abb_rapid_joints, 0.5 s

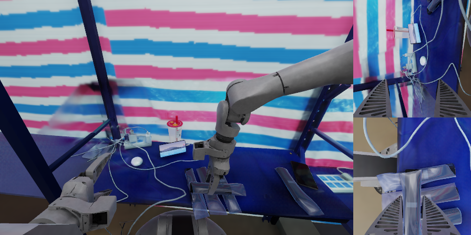R joints 28 -40 -126 -120 69 -55 23, 154 -110 47, 0 10 -100, 100 -4 0, 49. L joints 153 -17 -14 -164 83 -21 -27, 108 260 173, 93 0 -38, -38 3 -93, 119. Base. Camera -241 25 565, 89 0 -45, 0 -100 0
T_ROB_R: MoveAbsJ [27.7,-40.3,-125.7,-120.3,69.3,-55.4,22.8], vmax, fine, tool0;
T_ROB_R: g_MoveTo 49.3;
T_ROB_L: MoveAbsJ [153.2,-17.2,-14.2,-164.4,82.6,-20.9,-26.7], vmax, fine, tool0;
T_ROB_L: g_MoveTo 119.1;
Set_base [0.0,0.0,0.0];

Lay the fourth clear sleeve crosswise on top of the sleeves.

T_ROB_R: MoveAbsJ [27.5,-40.1,-125.7,-120.1,69.5,-55.6,22.4], vmax, fine, tool0;
T_ROB_R: g_MoveTo 11.9;
Set_base [-0.1,-0.2,0.0];
